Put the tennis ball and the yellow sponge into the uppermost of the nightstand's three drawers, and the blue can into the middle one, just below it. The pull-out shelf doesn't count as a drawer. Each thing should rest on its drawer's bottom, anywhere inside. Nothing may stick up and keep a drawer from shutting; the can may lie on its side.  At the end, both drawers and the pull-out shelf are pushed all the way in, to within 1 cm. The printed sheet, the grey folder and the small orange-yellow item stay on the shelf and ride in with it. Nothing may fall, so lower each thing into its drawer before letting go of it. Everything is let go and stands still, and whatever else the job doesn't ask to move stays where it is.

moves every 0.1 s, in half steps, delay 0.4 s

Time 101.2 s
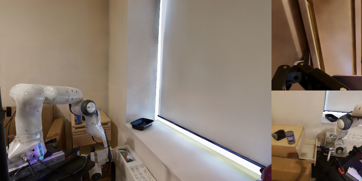C507 R399676552460499592517402507086e409559485

R500508500
R500508500
R500508500
R500508500
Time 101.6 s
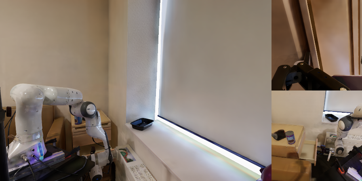C507 R400676551459496591518402504086e410561484

R498508499
R496508500
R494508499
R491508500
R491508500
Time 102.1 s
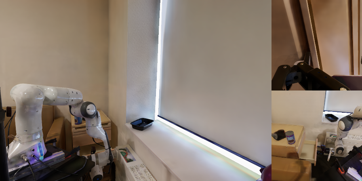C507 R401676551459496591517402504086e410561484

R497508485494500499500
R505508471490500497500
R507490463478500502500
R509468464467500509500
R496426482449502524500e521336544
